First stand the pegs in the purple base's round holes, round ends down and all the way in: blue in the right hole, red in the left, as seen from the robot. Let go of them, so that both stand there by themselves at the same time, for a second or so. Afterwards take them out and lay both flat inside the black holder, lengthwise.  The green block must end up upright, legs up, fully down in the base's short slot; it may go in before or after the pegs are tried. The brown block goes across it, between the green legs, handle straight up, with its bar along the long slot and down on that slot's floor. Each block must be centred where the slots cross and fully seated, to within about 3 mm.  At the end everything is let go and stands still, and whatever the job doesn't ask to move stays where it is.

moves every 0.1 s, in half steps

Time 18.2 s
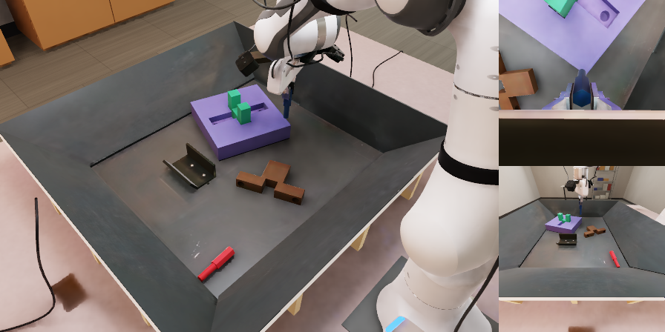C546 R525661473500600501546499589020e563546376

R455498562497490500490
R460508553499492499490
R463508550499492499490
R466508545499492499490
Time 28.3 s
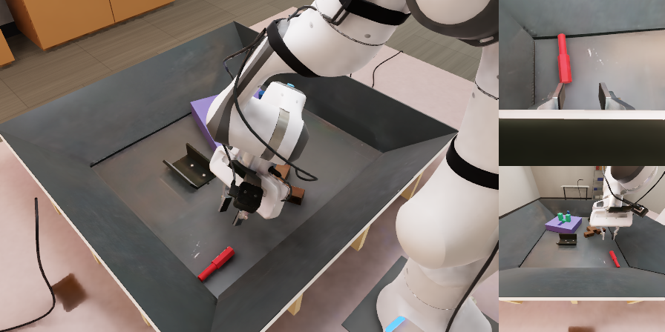C546 R489682381462584462433503574044e560540361

R492526448497488509500
R491520463499490507500
R495510479499494504500
R495514485500496503500
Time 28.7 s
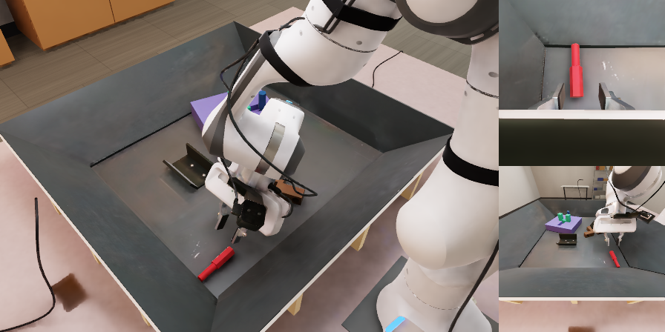C546 R488686374461582458428501570044e558542365

R495516487
R495518487500496503500
R494514492
R494512494
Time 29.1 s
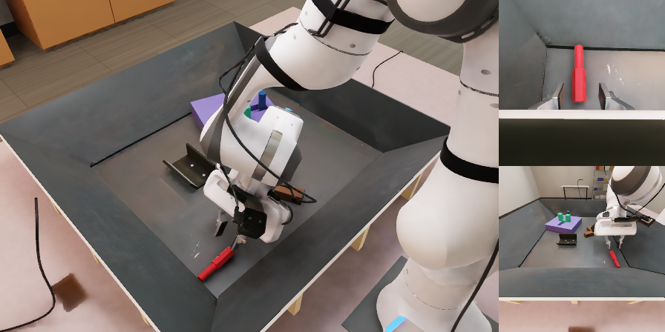C546 R487689372461581457427500568044e556543367

R497512492500498500500
R496514490
R496510493501498501500
R497506497
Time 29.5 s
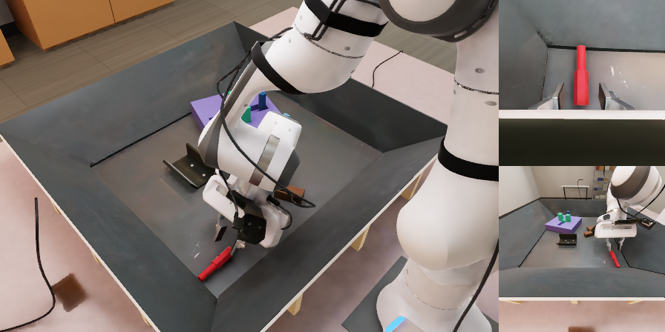C546 R487691370461581457426500567044e555545369

hold
hold
hold
R499512501
R499524501
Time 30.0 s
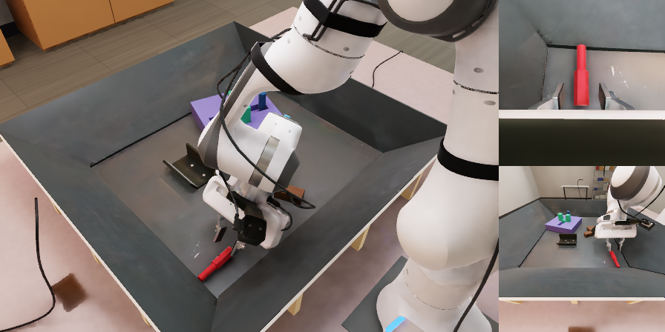C546 R487692370461581457426500567044e554546370

R499536501
R499536501
R497526503
R497518500
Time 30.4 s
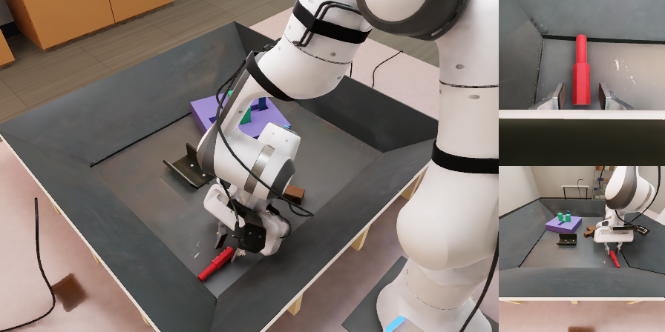C546 R487699370461581457426500567044e552550377

R499508501
hold
R499500501499500501460
R500500500499498501460
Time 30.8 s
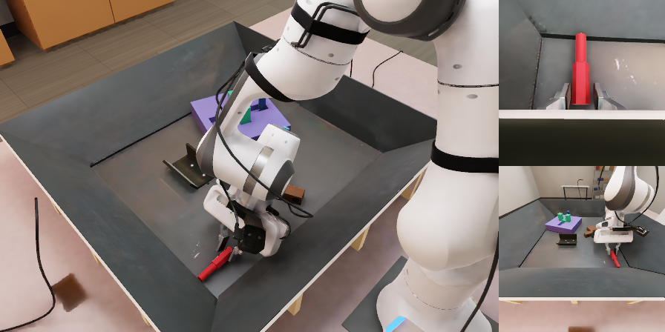C546 R487699370461581457426500567026e551551378

R500500500499500501471
R501502501499500499478
R500500500499500499478
R500500500500498500478
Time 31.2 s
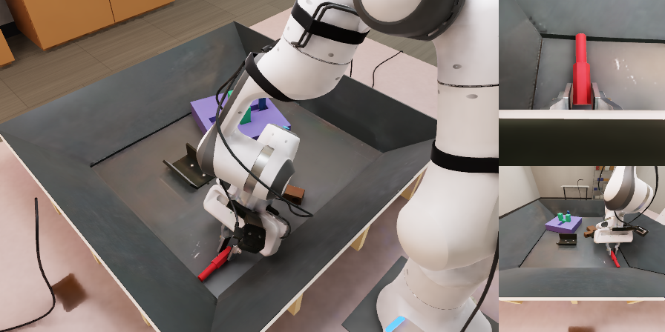C546 R487699370461581456425500567023e552551377

R500482500
R500464500
R500442511508504489490
R502434521517506477490
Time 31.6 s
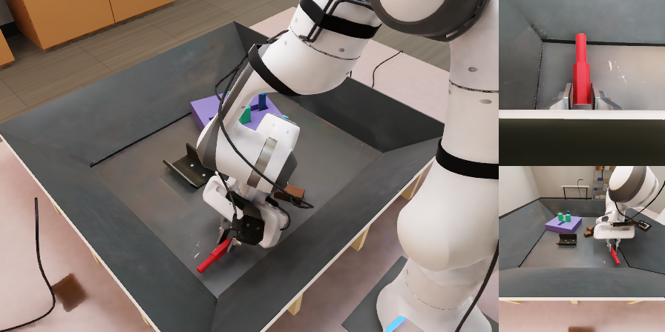C546 R487692373464584460427501568023e554545370

R495436543522506468490
R494442561522506466490
R497460575519506471490
R499470568515506476490
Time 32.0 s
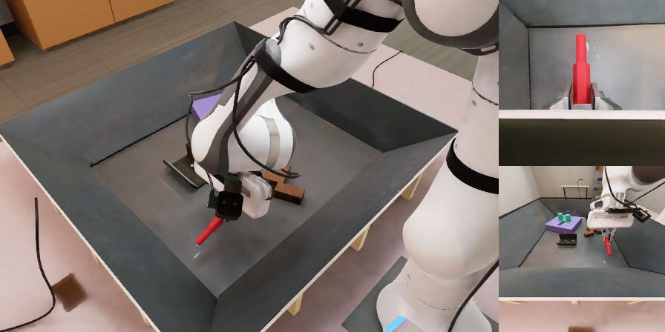C546 R485681385481595475431505572023e557539357

R496474560512506479490
R493472562515504478490
R491472567515504478490
R494476567515504478490
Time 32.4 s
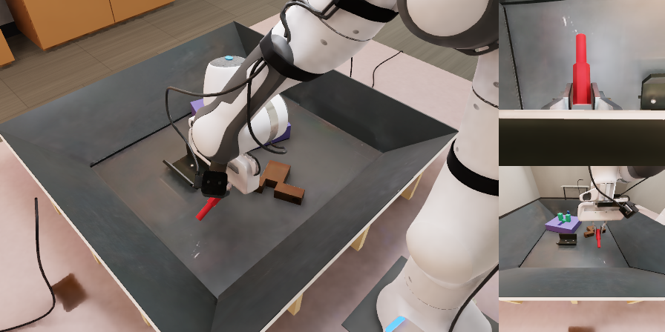C546 R484675399494599486434507575023e557539358

R497486541508502486490
R494488544510504487490
R494486555512504484490
R490478574514504480490
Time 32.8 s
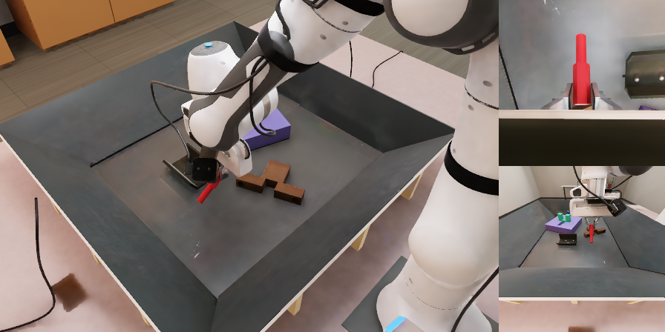C546 R483672410504600494437507577023e556541360

R493486548508504486490
R494488544510504487490
R494488552512504484490
R490482574514504480490
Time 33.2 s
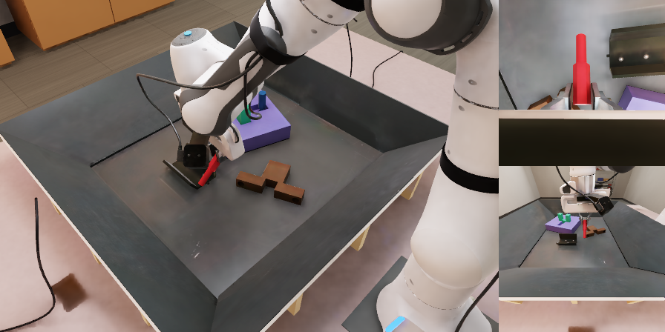C546 R482669421515599501440508579023e552543363

R493488551508504486490
R492492545511504486490
R494488555514504483490
R490484577517504480490
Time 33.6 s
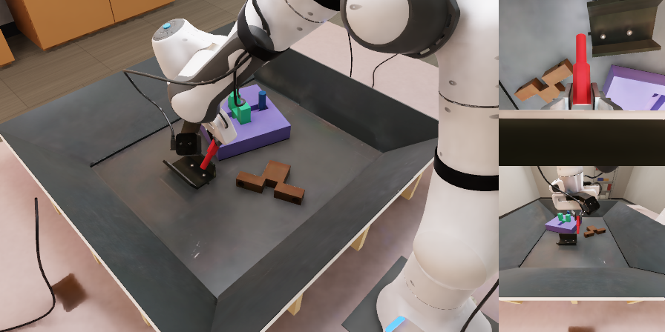C546 R481667433526596509443508582023e547547367

R493492551510504487490
R492492545510504487490
R493488554512504484490
R487484577515504478490
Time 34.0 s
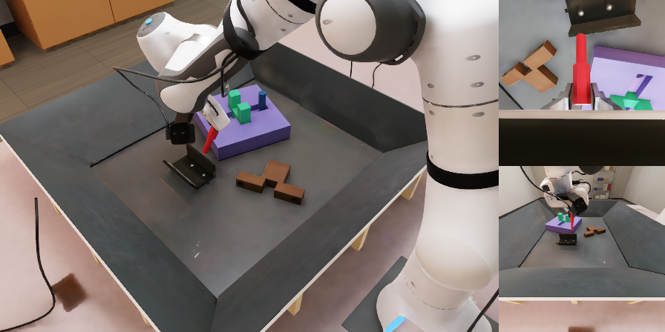C546 R479665445536592515446507584023e542553371

R491494550510504487490
R492496545511504486490
R496490557514504483490
R490490574517506477490
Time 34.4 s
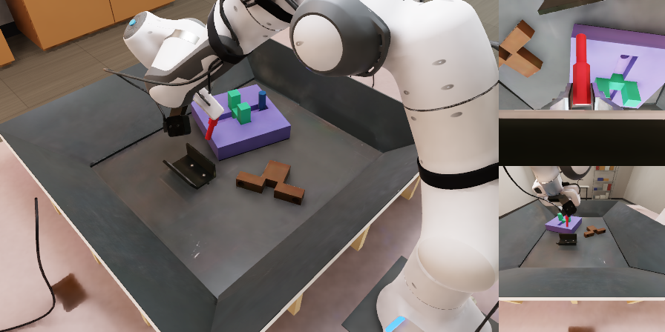C546 R478664456547585522449506586023e535561375

R487498574517506477490
R490496565517506477490
R490496554515506481490
R492496531510504490490
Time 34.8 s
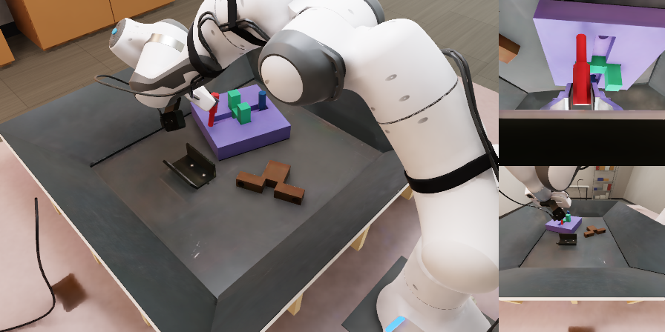C546 R477664468560575528453504588023e526574379

R496500524510502490490
R499498527510504487490
R496502530510504487490
R493506524508502489490
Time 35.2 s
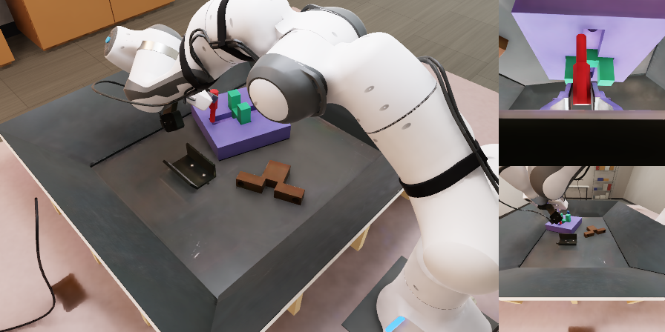C546 R476665473566568531455503589023e522583381

R498498517508502491490
R497496511506502494490
R497502511506502494490
R500506511507502490490
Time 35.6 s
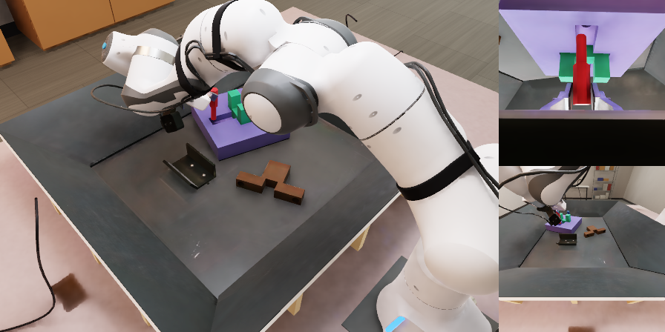C546 R476665475569565533456502590023e521587381

R499510510510504487490
R496506507508504491490
R497500506
R502494504
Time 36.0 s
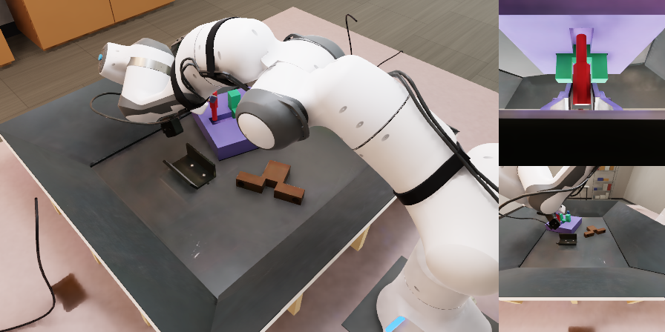C546 R475667477573559535457500590023e518595382

R503494503
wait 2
R501504499
R503510500503500500490
R501512501
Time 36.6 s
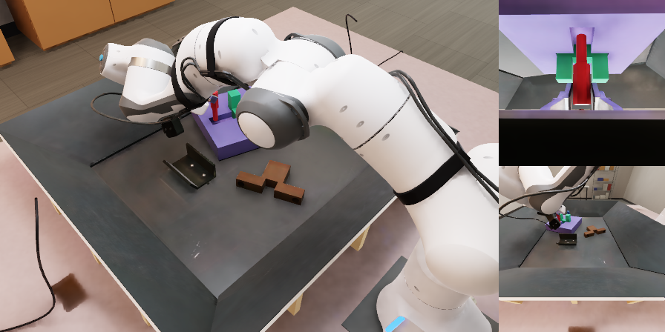C546 R476668477573558535458500591023e518595382

R500512503
R499512501
R499514501
R497514503
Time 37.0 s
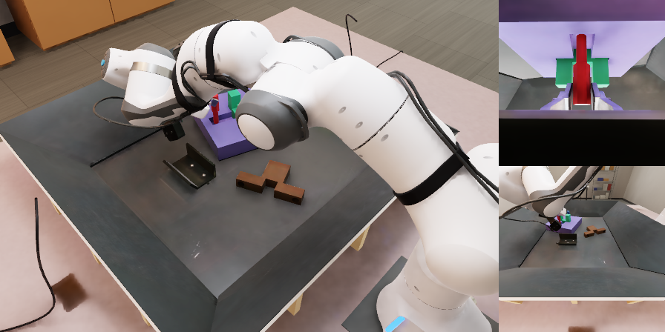C546 R476671477573558535458499591023e518596382

R497514503
R497512503
R499514501
R499514501
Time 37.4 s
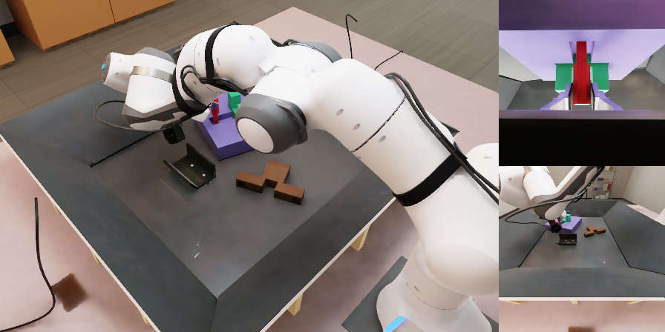C546 R476673477574558535457499590023e518598382

R499512501
R500514503
R499514504
R497514503
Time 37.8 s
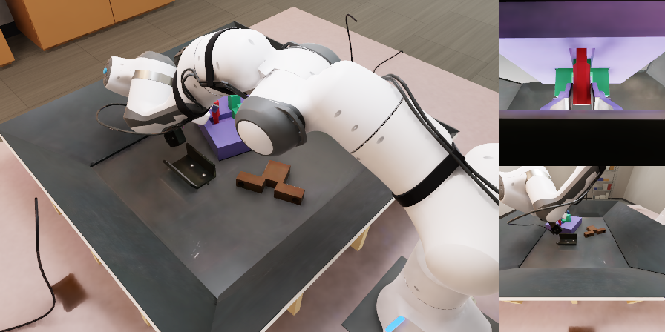C546 R476676477574558535457499590023e518599382

R497514503
R499514501
R499512501
R499514501
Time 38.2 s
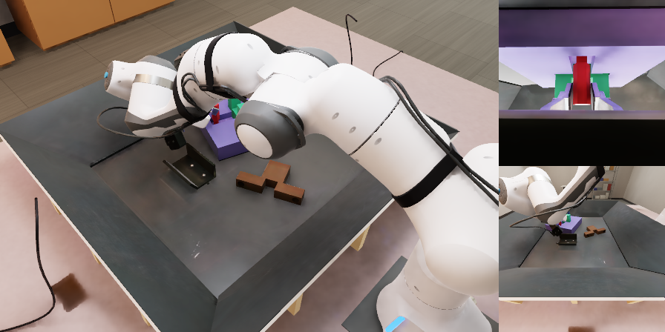C546 R476678477574558535457499590023e517601383

R499514501
R499514501
R497508503
R497504503
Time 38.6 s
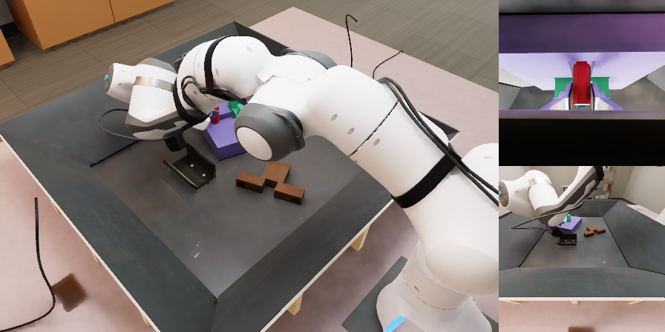C546 R476680477574558535457499590023e517602383

R499504501
hold
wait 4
R500504500500500500517
R500504500500500500517
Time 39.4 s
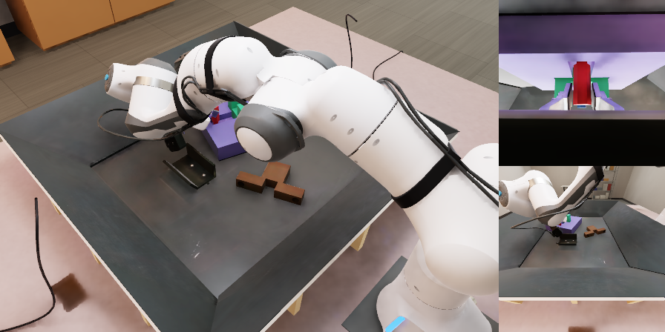C546 R476680477573558535457499591031e517603383

R500502500500500500514
R499496501
R499494501
hold
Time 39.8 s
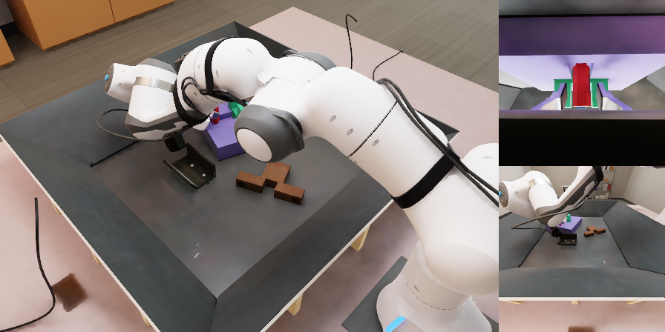C546 R476680477573558535458499591038e517603383

hold
R501480499
R500462500
R501446499502502507500
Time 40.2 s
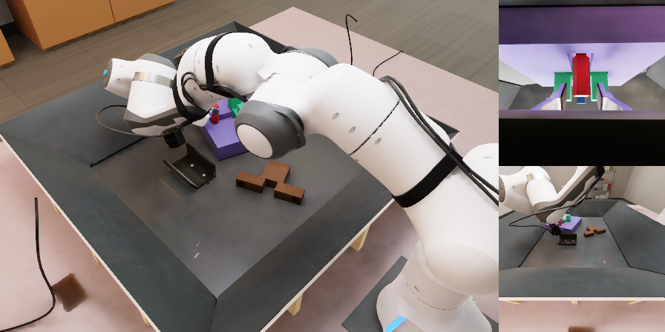C546 R476675477573559535458498591038e518599383

R501446499502504516500
R508470500502508527500
R513488504501510534500
R519500507501512537500
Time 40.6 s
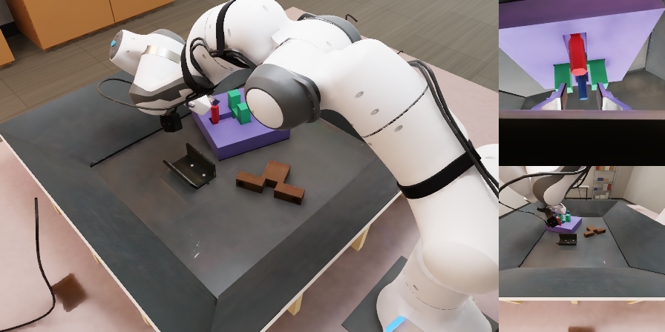C546 R477669478562571532465489593038e523585383

R520498505504512537500
R520494505504510537500
R521498504504510537500
R524500507502512538500
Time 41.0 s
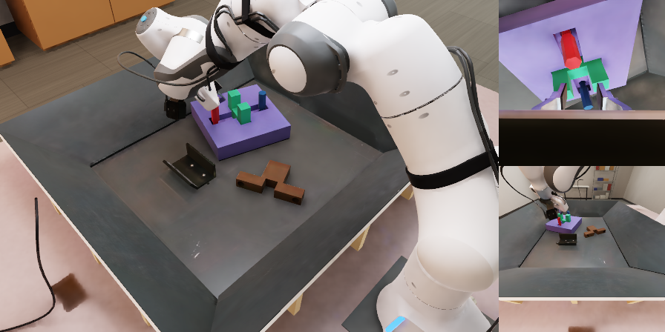C546 R481668480544585529478479595038e532571383

R526500508502510538500
R526498508502510538507
R527498507504510537507
R527500507504510537500
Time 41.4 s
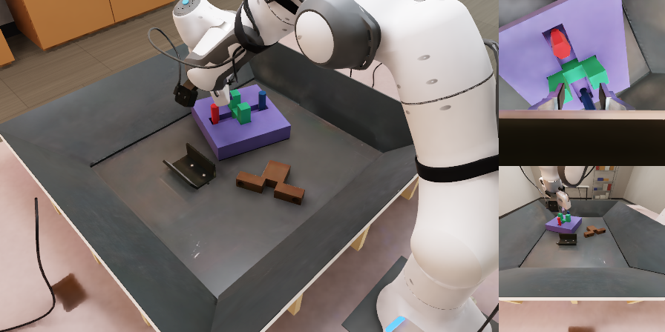C546 R486667483522593529492472596045e542562384

R526500508502510538500
R527500509501512537500
R529498511501510537500
R526500508504510537500
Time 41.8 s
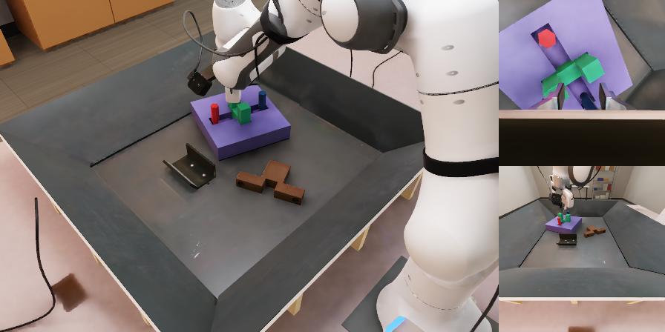C546 R492667485499596530508471595045e551557385

R526500508502510538500
R527502509502510538500
R526500511502510538500
R527500509504510537500
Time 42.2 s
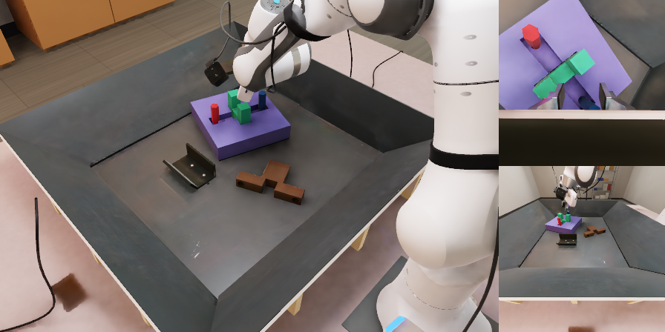C546 R498667488476591533524473593045e561556389

R523500508504510537500
R523500511505510538500
R524504512504510540500
R523504511504510540500
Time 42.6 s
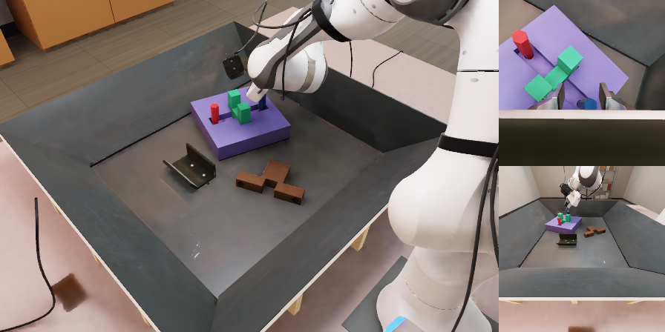C546 R503668490456581538539479590045e577559396

R521502509504510537500
R510502504503506523500
R504502501503504520500
R502498504502506524500
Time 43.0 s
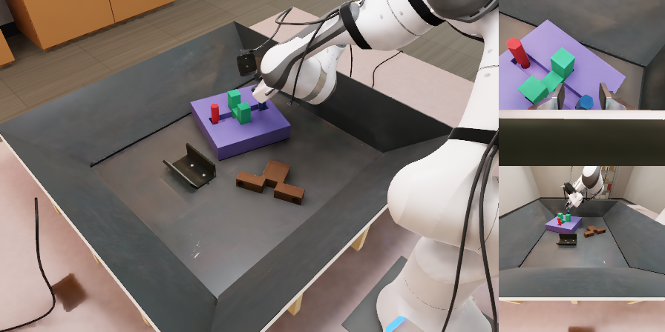C546 R505668492444572542547486587045e593567402

R511502505503506525500
R520510505503506525500
R507504504503508528500
R500500503503506523500
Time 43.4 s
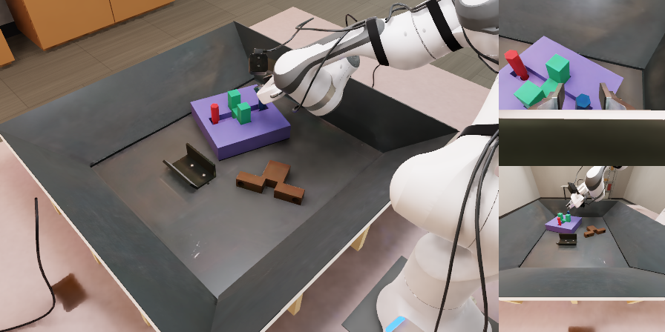C546 R508669493434559546553494584045e608581406

R506504503503506520500
R501500501502506521500
R499500499502504516500
R504504498
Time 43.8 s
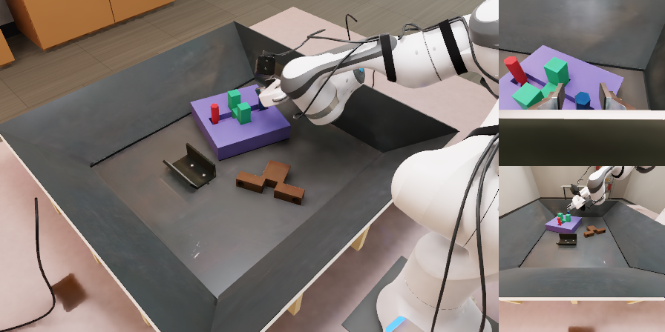C546 R509671493429551549556499583045e616592407

R500496500
R496494502
hold
hold
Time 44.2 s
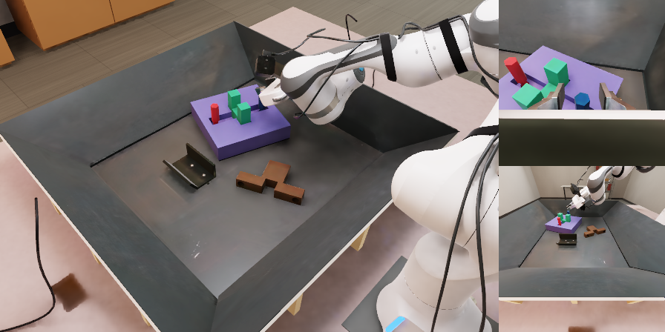C546 R509670493429551549556499583045e616591407

hold
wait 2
R500514500
R499528501
R499542501
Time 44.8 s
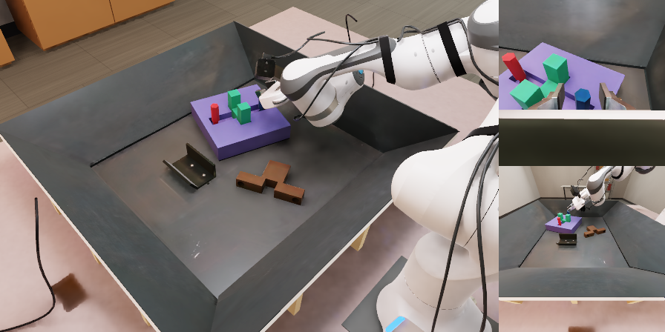C546 R509674493429552549556500583045e616594408

R497544503
R499532501
R500520503
R501506501
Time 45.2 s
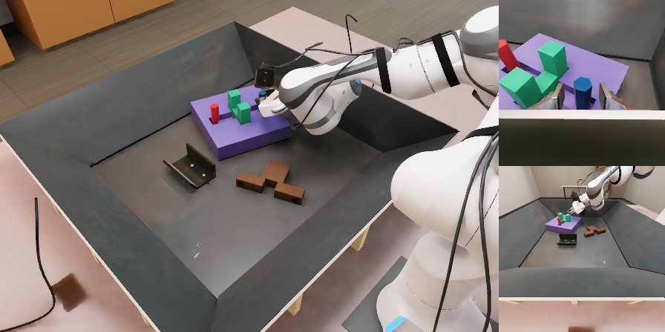C546 R509679493429551549557499582045e615599410

hold
R500500500500500500460
R500500500500500500460
R500500500500500500470
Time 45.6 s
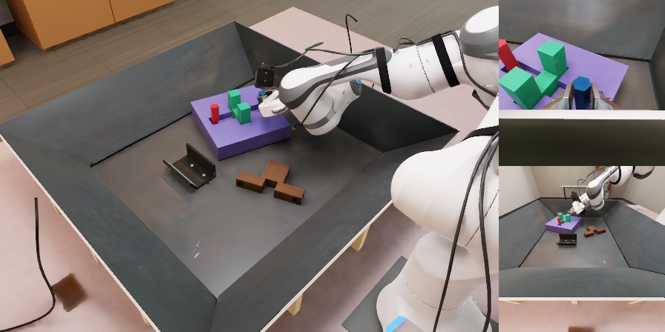C546 R509680493429551549557499582022e615599409

R500500500500500500479
R500500500500500500479
R500500500500500500479
R500482500
R500464500
R501442499
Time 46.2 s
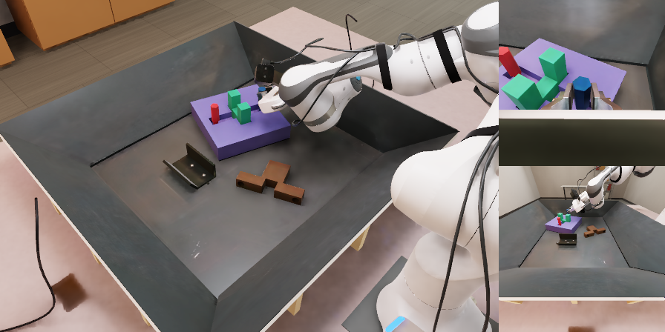C546 R508675494429551549557499582022e615595409

R501436496
R501432496496500496490
R500430494494502492490
R488424483485506480490
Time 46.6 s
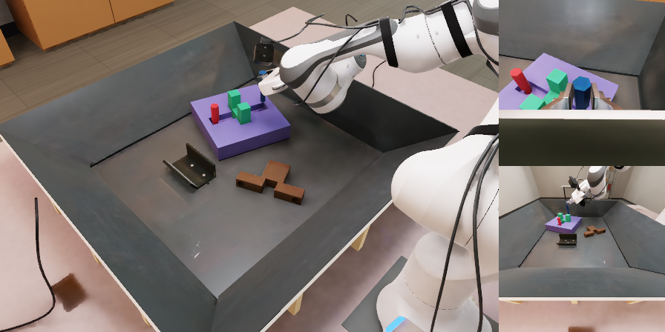C546 R508661493432555548558499582022e610578403

R475424474480508472490
R462438464478510468490
R455456460478510468490
R460492458480508469490
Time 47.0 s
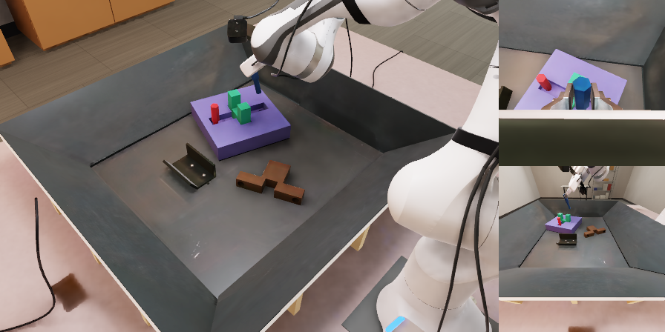C546 R500648485449575542562498579022e584551388

R476498479488506483490
R474502478490506485490
R495510487491504486490
R487494488496502490490
